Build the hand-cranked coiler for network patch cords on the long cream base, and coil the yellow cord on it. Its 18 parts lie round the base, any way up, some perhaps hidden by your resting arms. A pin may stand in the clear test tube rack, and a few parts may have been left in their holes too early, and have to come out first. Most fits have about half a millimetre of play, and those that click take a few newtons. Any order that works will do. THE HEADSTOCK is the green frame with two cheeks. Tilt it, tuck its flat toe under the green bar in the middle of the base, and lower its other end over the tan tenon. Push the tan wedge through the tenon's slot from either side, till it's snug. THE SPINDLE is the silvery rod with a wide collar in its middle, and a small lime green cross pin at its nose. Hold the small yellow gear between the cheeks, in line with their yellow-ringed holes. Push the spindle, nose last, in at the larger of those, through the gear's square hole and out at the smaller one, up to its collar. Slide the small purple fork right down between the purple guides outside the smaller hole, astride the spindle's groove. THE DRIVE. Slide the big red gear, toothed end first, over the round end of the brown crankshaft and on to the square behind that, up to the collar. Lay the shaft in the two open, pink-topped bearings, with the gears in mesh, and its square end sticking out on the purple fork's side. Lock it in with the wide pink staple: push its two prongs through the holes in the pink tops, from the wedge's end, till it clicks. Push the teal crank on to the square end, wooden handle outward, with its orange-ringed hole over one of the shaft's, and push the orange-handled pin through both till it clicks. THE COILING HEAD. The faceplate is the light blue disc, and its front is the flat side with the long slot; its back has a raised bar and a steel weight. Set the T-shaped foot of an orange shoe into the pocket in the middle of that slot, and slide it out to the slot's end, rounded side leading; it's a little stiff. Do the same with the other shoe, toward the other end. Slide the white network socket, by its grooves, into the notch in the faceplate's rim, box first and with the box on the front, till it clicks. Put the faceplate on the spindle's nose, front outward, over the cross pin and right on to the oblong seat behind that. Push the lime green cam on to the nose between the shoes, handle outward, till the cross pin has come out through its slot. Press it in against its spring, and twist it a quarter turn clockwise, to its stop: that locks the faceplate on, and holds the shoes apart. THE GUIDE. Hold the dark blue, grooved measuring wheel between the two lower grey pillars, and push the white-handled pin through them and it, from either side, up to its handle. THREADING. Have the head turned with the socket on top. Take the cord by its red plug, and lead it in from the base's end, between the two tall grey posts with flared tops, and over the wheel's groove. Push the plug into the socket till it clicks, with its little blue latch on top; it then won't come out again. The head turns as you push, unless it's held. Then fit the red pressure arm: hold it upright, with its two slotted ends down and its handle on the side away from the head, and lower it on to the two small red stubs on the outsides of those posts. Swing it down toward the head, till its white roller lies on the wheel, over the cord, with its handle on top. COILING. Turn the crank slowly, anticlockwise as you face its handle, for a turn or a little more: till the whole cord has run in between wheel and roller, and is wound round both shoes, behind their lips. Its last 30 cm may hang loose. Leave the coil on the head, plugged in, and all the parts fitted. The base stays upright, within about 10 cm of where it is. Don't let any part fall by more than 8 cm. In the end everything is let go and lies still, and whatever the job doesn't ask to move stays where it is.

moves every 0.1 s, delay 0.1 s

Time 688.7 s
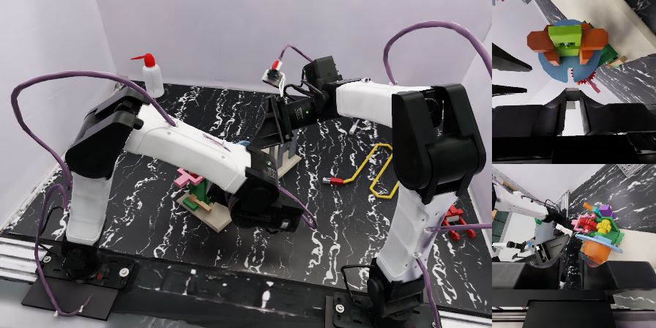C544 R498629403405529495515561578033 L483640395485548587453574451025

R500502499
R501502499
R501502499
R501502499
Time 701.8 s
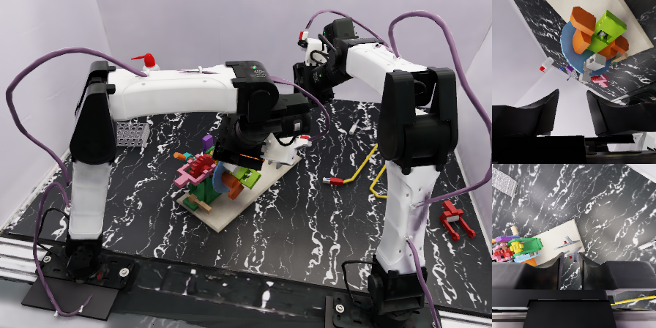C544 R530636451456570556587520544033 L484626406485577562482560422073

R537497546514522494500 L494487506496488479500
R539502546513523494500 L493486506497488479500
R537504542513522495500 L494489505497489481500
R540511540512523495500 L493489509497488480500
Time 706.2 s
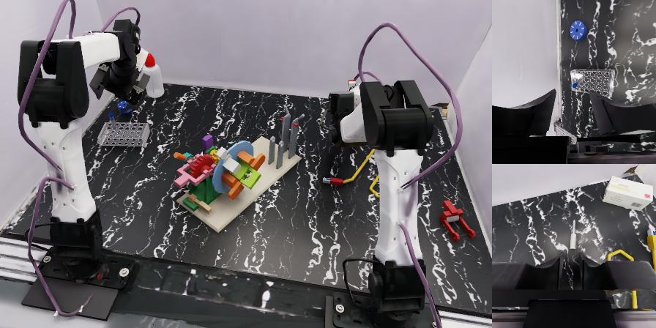C544 R575672471542541581589498454033 L403650473464578551590543497073

L499527558521483476500
L497527557521483476500
L499520545517488481500
L499518541516490483500
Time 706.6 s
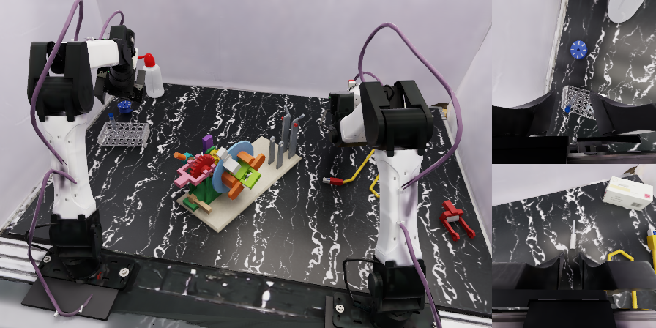C544 R575672471542541581589498454033 L400659484467577555595527518073

L499515539515491484500
L499514540516492485500
L498514535514493487500
L497514529511495489500
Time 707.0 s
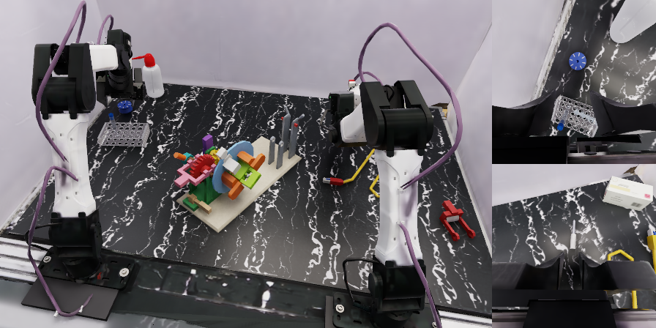C544 R575672471542541581589498454033 L399663489469575558594516529073

L498512526510496490500
L498511525509497491500
L497511523508498492500
L497511522508498493500
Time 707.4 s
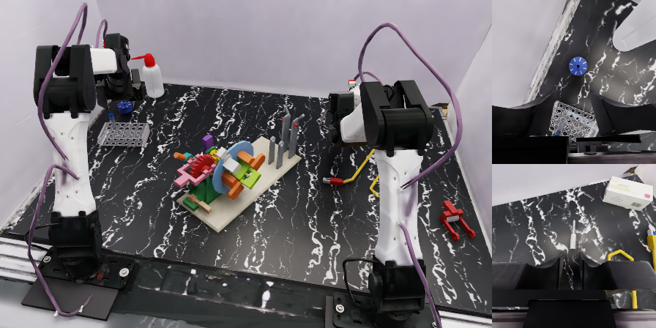C544 R575672471542541581589498454033 L398666491470575559593511534073

L497510522508498493500
L497511522507498493500
L498509521507499494500
L499507519507500495500
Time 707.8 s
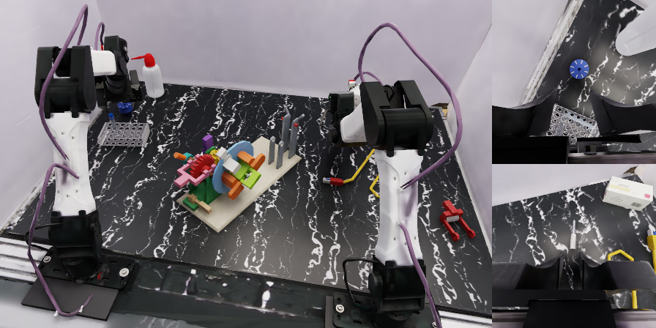C544 R575672471542541581589498454033 L397668493470575558592508537073

L500505517507501496500
L500504516507501496500
L500505516506501496500
L500505515505501496500
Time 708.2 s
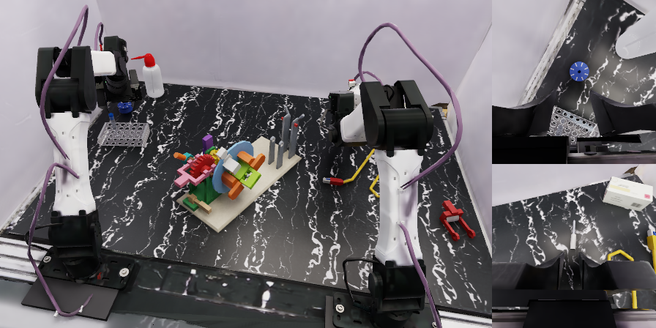C544 R575671471542541581589498454033 L397668494470575560592506538073

L500505513505501497500
L500502510504501498500
L501497508504501499500
L501496505
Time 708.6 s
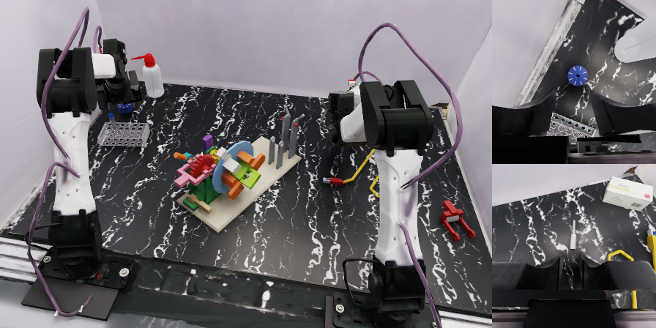C544 R575672471542541581589498454033 L397670497473574562593503538073

L501498502
hold
hold
hold
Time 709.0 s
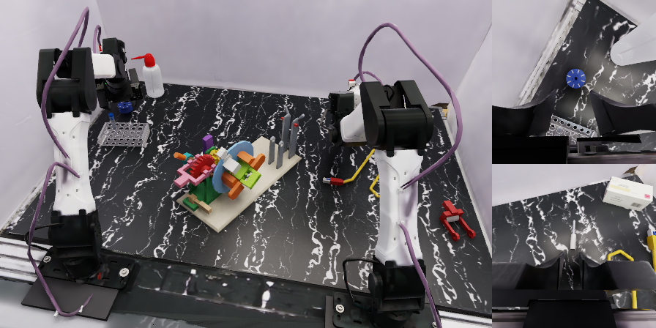C544 R575672471542541581589498454033 L397669498473573563593502537073

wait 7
L501501502500504500500
L503502505501507499500
L503503507502510499500
L502504509502511499500
L499508511502510500500
L497512511501509500500
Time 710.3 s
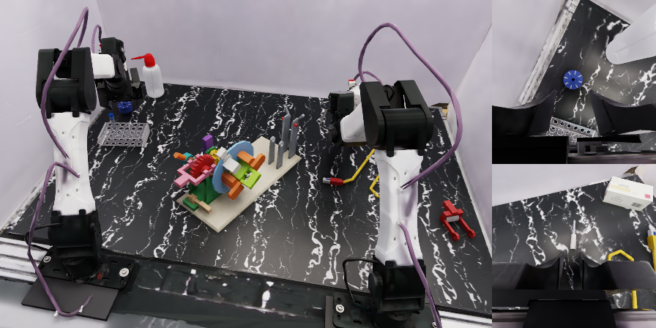C544 R575672471542541581589498454033 L397669499478572566595501530073

L498513511501508500500
L499510511501506500500
L498504513502504500500
L498501514503502500500
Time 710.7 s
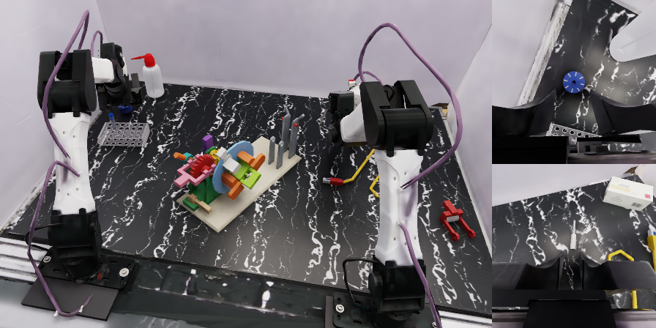C544 R575672471542541581589498454033 L397674500481573565597501526073

L497502514503501500500
L496506511
L496505509
L497503507
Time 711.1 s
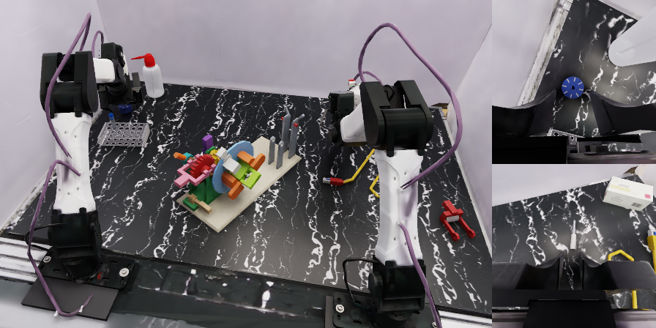C544 R575672471542541581589498454033 L396675502481573566597501526073

L497499507
L498497507
L498497507
L498498506
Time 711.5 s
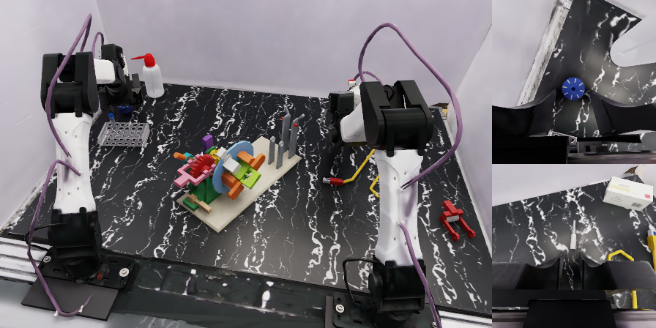C544 R575672471542541581589498454033 L396676502481573566597501526073

L498499506
L499500504
L500501502
hold
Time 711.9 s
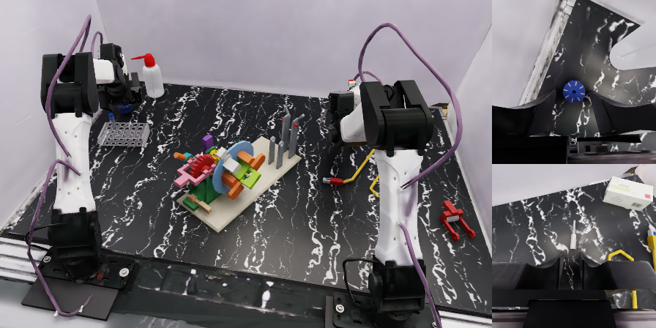C544 R575672471542541581589498454033 L395675504482572567597501526073

hold
hold
hold
L501500499500500500460
L500500499500500500460
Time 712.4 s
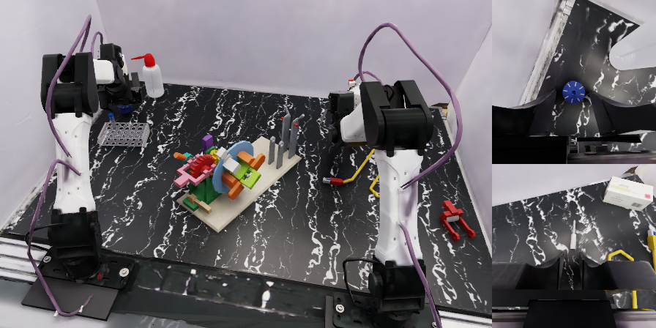C544 R575672471542541581589498454033 L396675504482571568597501525063

L500500499500500500460
L500500499499500500460
L500500499499500500460
L500500499499500500460
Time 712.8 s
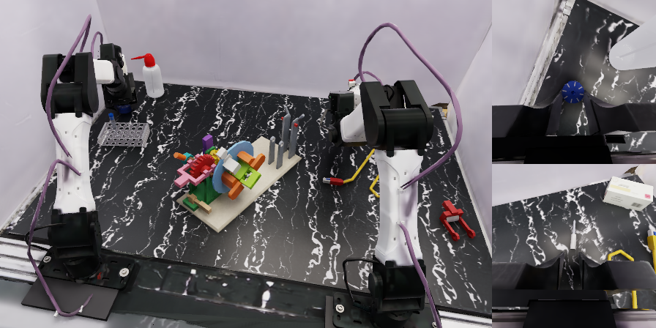C544 R575672471542541581589498454033 L396675504482571568597500525043

hold
hold
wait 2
R500500500500500500509 L502492497498500500490
R500500500500500500509 L503486495497501500490
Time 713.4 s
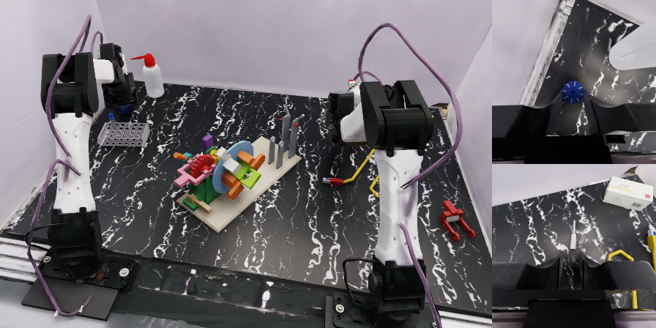C544 R575672471542541581589498454034 L396675504482572567597501525043

R500500500500500500506 L504483494497501500490
L504481496
L504480498500500500490
L503477500
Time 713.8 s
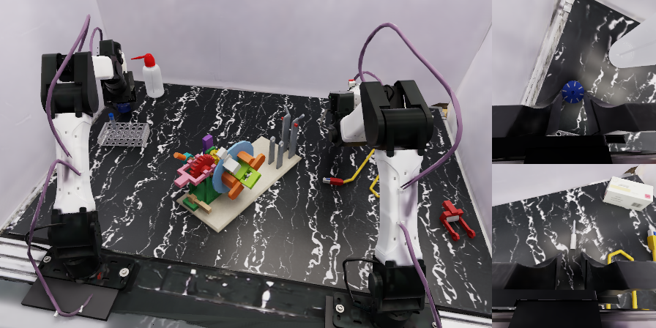C544 R575672471542541581589498454042 L396673503482574564597501525043

L503476502503500500490
L503475503504500500490
L503474503504500500490
L503472504505500500490
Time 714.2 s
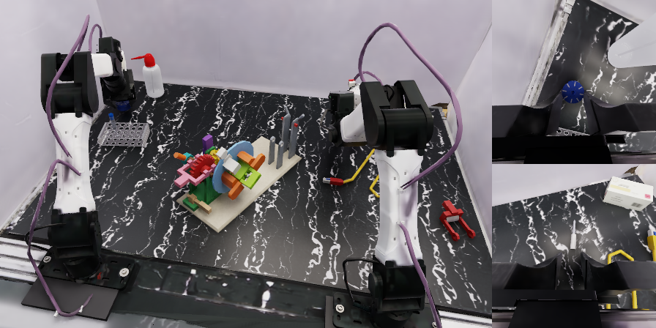C544 R575672471542541581589498454042 L396672503482575564597501525043

L503473504505500500490
L503474503505500500490
L503476502504500500490
L503476503504500500490
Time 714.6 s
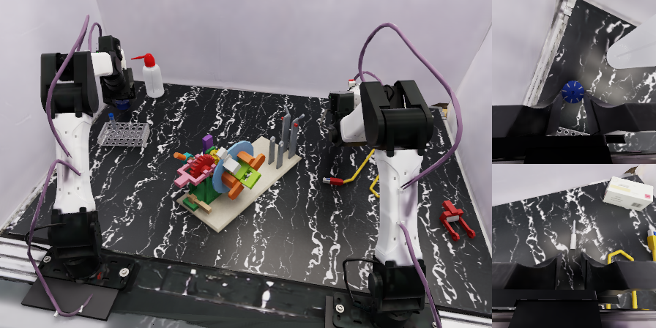C544 R575672471542541581589498454042 L396671503482574564597501525043

L503476503505500500490
L503476503505500500490
L503479502504500500490
L503481502504500500490
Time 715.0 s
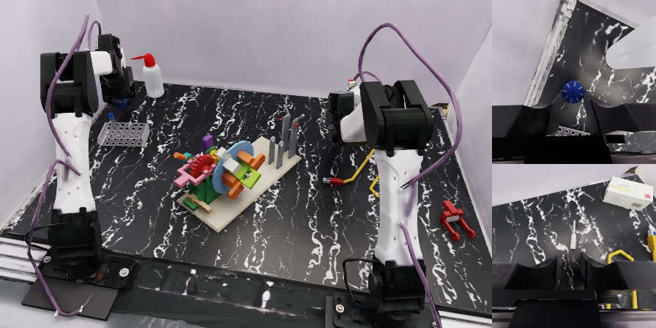C544 R575672471542541581589498454042 L395668504482573566597501525043

L502488501
L501498500
L501505499
L501508499
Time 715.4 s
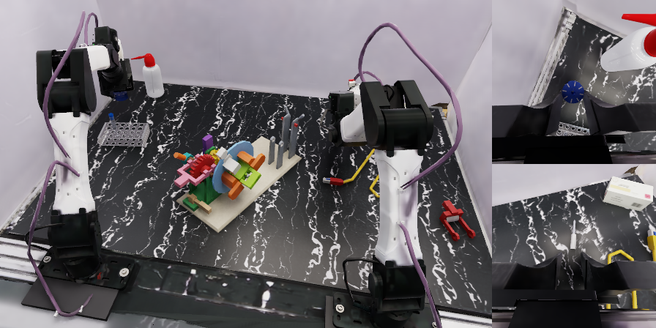C544 R575672471542541581589498454042 L395663504482571568597501525043

L501508499
L501507499
L501507499
L501507499
L501507499
L501507499
L501506499
L501505500
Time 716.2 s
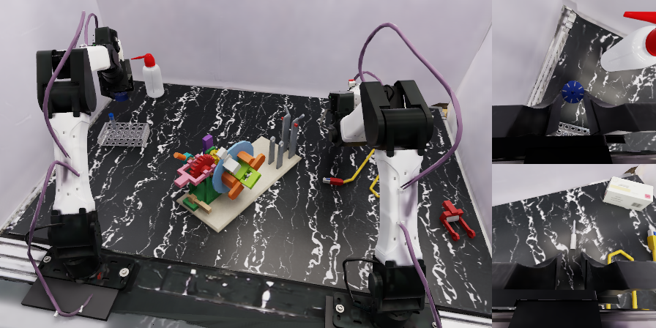C544 R575672471542541581589498454042 L396664504482572568597500525043

L500504500
L500504500
L500504500
L500503500
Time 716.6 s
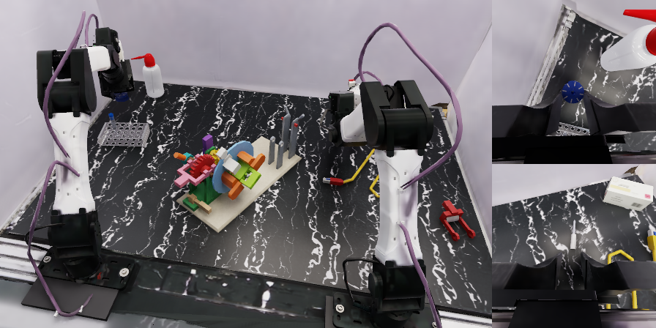C544 R575672471542541581589498454042 L396664504482571568597500525043

L500503500
L500503500
L500503500
L500503500
L500503500
L500503500
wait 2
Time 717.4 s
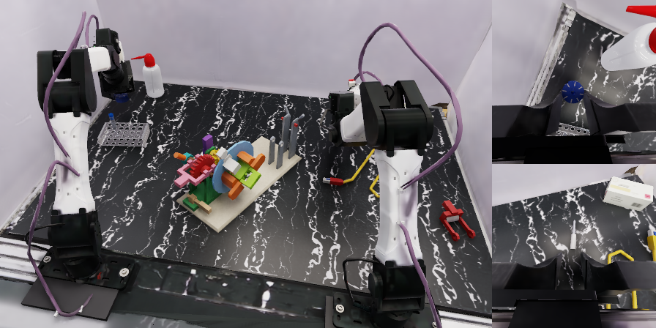C544 R575672471542541581589498454042 L396665504482572567597500525043

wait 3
R504502505
R508505510501502500500
R507505510
R510513509
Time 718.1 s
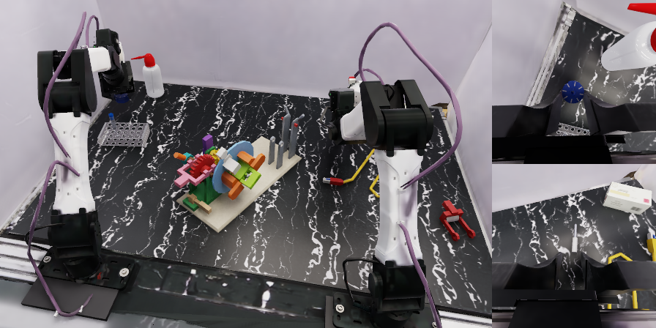C544 R575669474542538582589500454042 L396665504482572567597500525043

R511520505497502500500
R512520506498502500500
R509518504498502500500
R507516503
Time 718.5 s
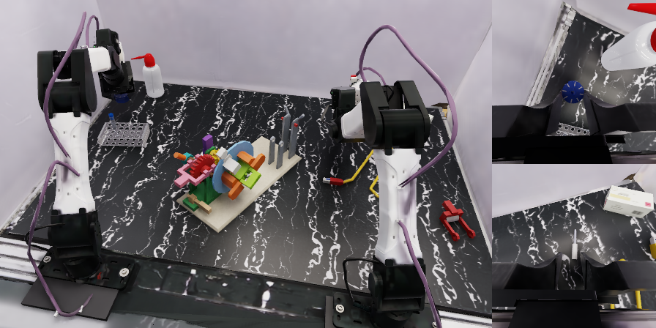C544 R577671476544538581588500453042 L396665504482572567597500525043

R506514504
R507513506
R509515506498502500500
R509516504
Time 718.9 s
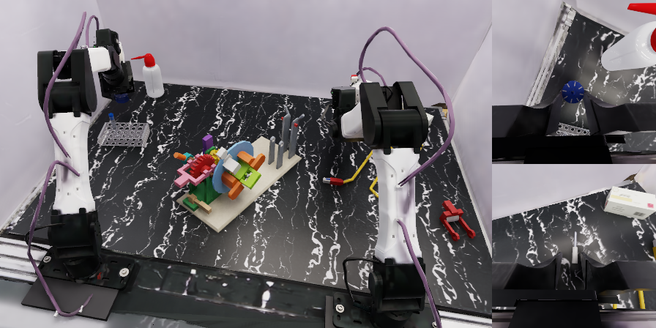C544 R578671479544537582588501452042 L396665504482572567597500525043

R507517501
R505516497497501500500
R504515496497501500500
R504515496497501500500
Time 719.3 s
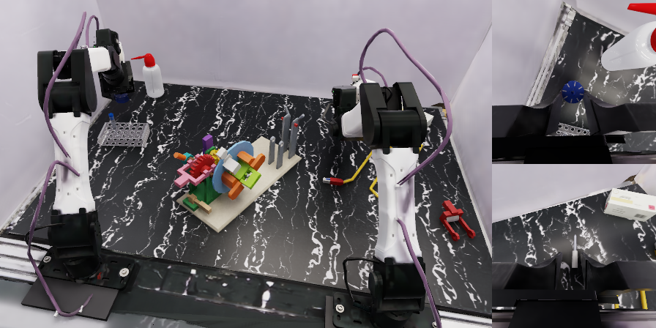C544 R579672480545537582588501452042 L396665504482572567597500525043

R504515496497501500500
R504514496
R503510497
R502504498
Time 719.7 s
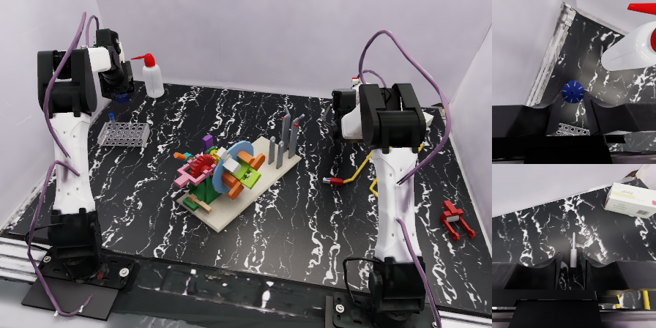C544 R579674480545538581587500451042 L396665504482572567597500525043

R501504498
R501504498
R501504498
R501504498
R501504498
R501504498
R501504498
R501504498
R501504498
R501505497
R501506497
R500506497
R500506496
R500506496
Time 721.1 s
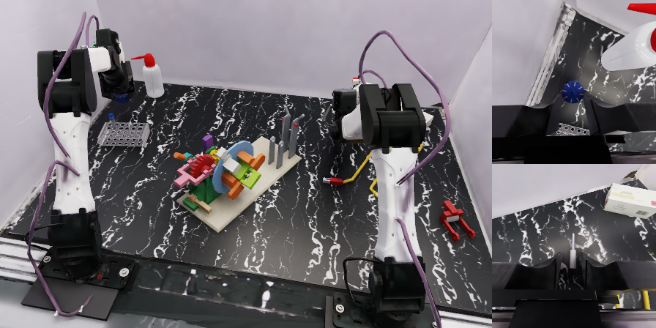C544 R580674480545538581587500451042 L396665504482572567597500525043

R500506496
R500506496
R500506496
R500506496
R500506496
R500506496
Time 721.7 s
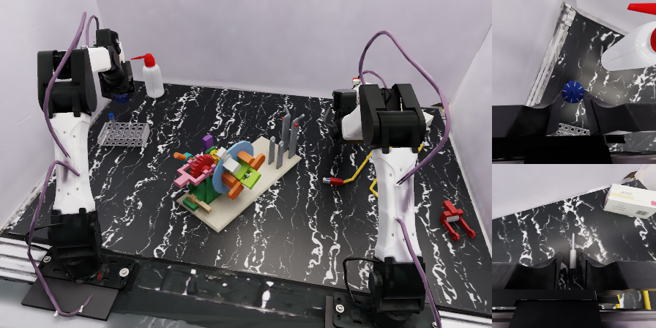C544 R580674480545537581587501451042 L396665504482572567597500525043

R500506497
R500506497
R500506497
R500506497
R500506497497500500460
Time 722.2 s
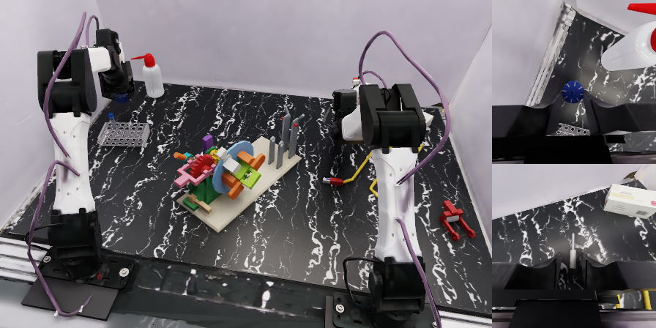C544 R580674480545537581587501451042 L396665504482572567597500525043

R500506497497500500460
R497505498498499501472
R495505499498498501489
R495504499498498501489
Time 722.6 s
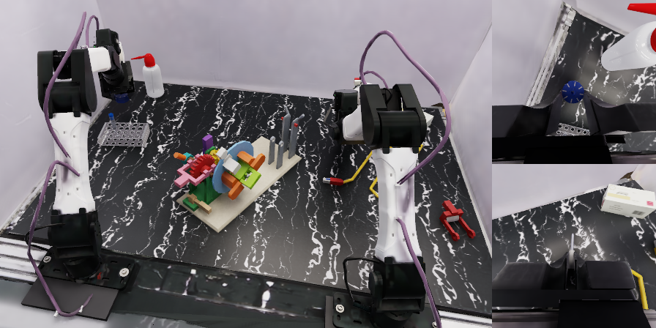C544 R581674479547537580586500450012 L396665504482572567597500525043

R495504499499498501489
R496504499
R496504499
R497504499
R497503499
R498503499
R498503499
R498503499
R498503499
R498503499
R498503499
R498503499
R498503499
R498503499
R498494498498498500490 L511500489495500497490
R497484497497498500490 L522502479490499493490
R496478496496497500490 L528503472486498491490
R489471493496493498490 L535497467484498489490
R483463492499490496490 L538490467485497488490
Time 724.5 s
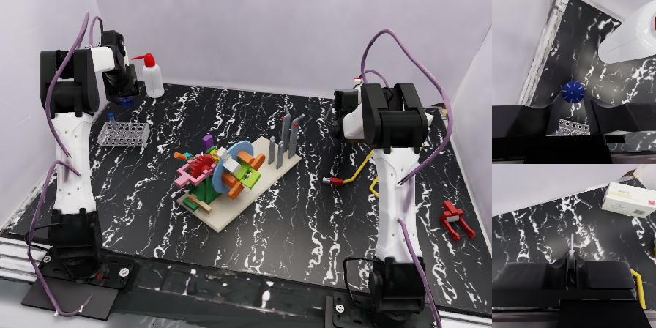C544 R580674478545540580587499451011 L401667500485577562597498526043

R478456493502488494490 L540486465485497487490
R479454499505489494490 L532487469487497489490
R475451500507487492490 L533483469488497489490
R473448499510485492490 L533479469488496489490
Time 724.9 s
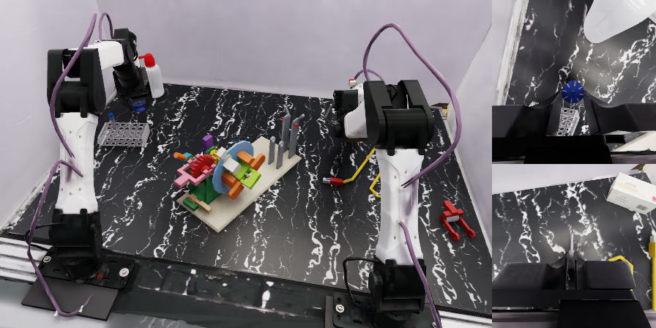C544 R576674471538547580592492461012 L414667493494586550596491528043

R470446495511483491490 L537476467488496488490
R476446503513486493490 L529477473490497490490
R476442505515486492490 L531478472490497490490
R476440505516485492490 L532477470489497489490
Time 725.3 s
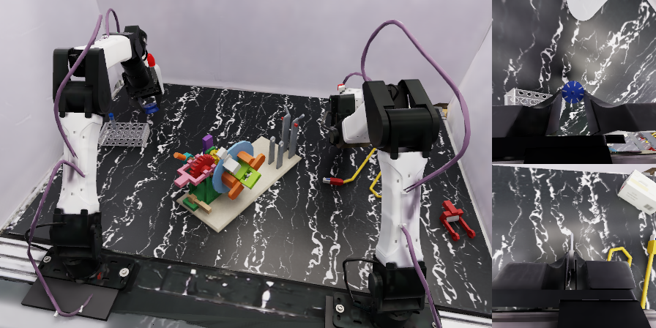C544 R569674464528550582596486476012 L425665487501591542594485531043

R472437499517484491490 L537477468488497488490
R471436498518482491490 L541476466487497487490
R472434499520482491490 L544477464486497487490
R474433500522482491490 L543478464485497487490
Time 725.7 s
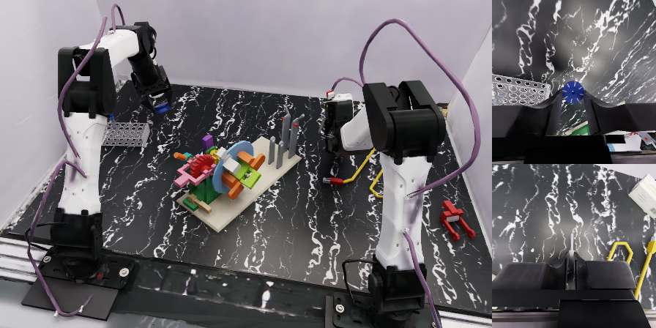C544 R563674456519552583598480491012 L434661483509593536592478534043

R476432502523482491490 L541480463484496487490
R476431503524482492490 L540482463483496487490
R482431513525487494490 L527490469485497490490
R487431522525492497490 L515496475488498494490
